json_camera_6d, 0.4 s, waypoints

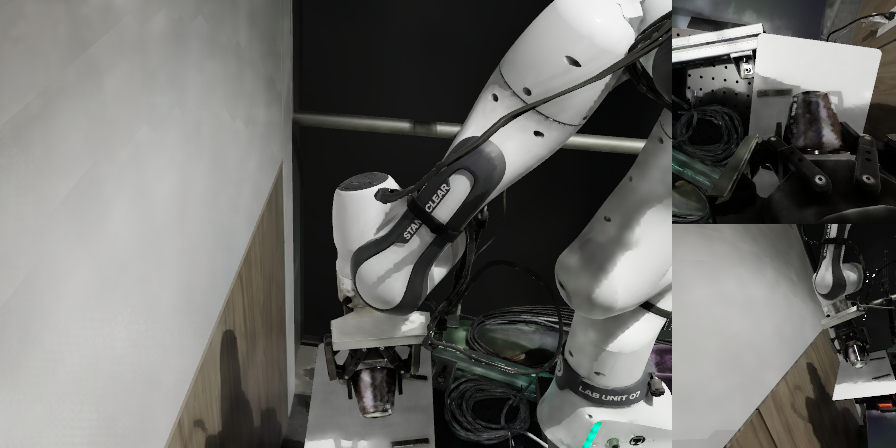R 59 254 1092, 7 90 42, -100 8 -2, 71. Camera 976, 0 -81 -59
{"arm": {"position": [0.059, 0.254, 1.092], "rotation": [0.053, 0.420, -0.906, -0.996, 0.085, -0.019], "gripper": 0.071}}

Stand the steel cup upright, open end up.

{"arm": {"position": [0.061, 0.233, 1.100], "rotation": [-0.107, 0.805, -0.583, -0.990, -0.030, 0.141], "gripper": 0.031}}
